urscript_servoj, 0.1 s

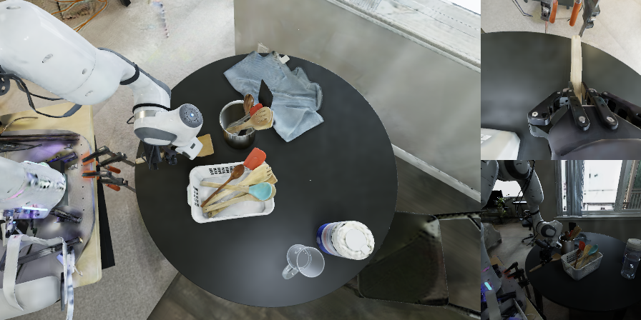R joints 11 38 -3 -129 17 139 -9, 376 69 51, -47 8 -88, -3 99 10, 22. Camera 593 -284 938, 7 28 -96, 97 -23 0
servoj([0.1909, 0.6591, -0.0544, -2.2472, 0.2881, 2.4226, -0.1620])
rq_move(192)

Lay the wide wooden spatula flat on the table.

servoj([0.1686, 0.7454, -0.0321, -2.1816, 0.3254, 2.4628, -0.1791])
rq_move(255)
